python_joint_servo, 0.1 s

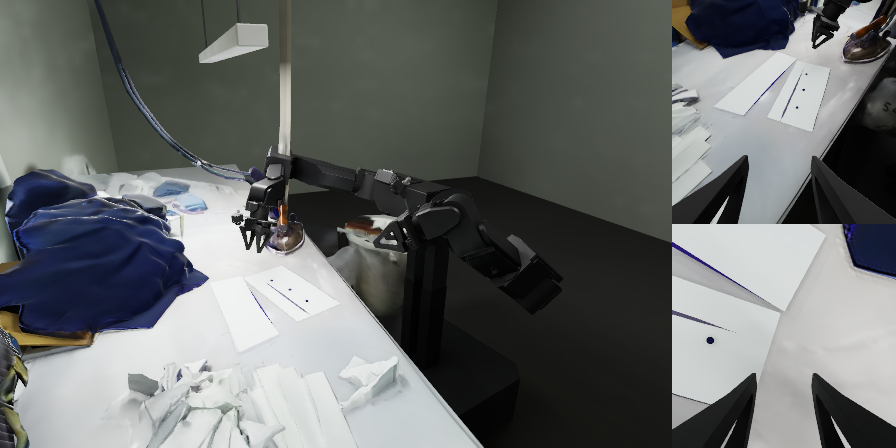R joints -106 32 101 -96 -106 -38 66, 631 -120 80, 30 13 -95, 41 -91 0, 42. L joints 69 -69 -31 82 120 -44 -87, 522 365 251, 38 -77 -51, -90 -44 0, 50. Torso joints 200. Base. Camera 1053 997 585, -51 -79 -34, -84 54 0
right.servo_j([-1.846, 0.567, 1.767, -1.680, -1.846, -0.660, 1.156])
right.gripper.move(0.042)
left.servo_j([1.206, -1.196, -0.544, 1.424, 2.100, -0.767, -1.519])
left.gripper.move(0.050)
torso.move(0.200)
base.move(0.000, 0.000, 0.000)

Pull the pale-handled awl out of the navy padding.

right.servo_j([-1.855, 0.634, 1.767, -1.687, -1.823, -0.616, 1.136])
right.gripper.move(0.045)
base.move(0.000, 0.000, -0.001)
